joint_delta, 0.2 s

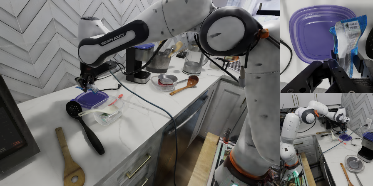R joints 7 26 4 -89 -4 131 6, 738 135 97, 24 3 -97, -12 99 0, 34. Camera 157 495 478, 48 -70 -53, -80 -59 5

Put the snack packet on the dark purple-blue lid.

R498550508533500524467466
